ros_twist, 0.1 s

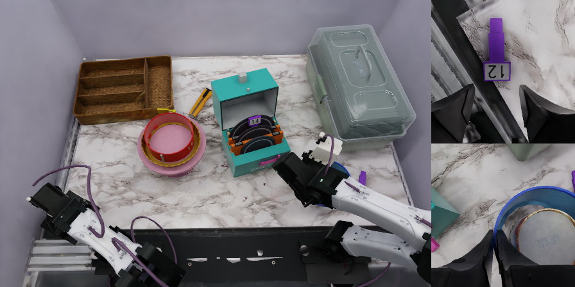R 220 -245 110, 74 -41 -54, -48 -88 1, 4. L 83 443 48, 24 46 -86, 89 -45 0, 55. Camera -156 38 956, 48 0 -88, -1 -100 -1

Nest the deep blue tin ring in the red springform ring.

right_twist: {linear: {x: 0.001, y: -0.003, z: 0.128}, angular: {x: 0.00, y: 0.00, z: 0.00}}
right_gripper: {position: 0.000}
left_twist: {linear: {x: 0.000, y: 0.000, z: 0.000}, angular: {x: 0.00, y: 0.00, z: 0.00}}
left_gripper: {position: 0.056}
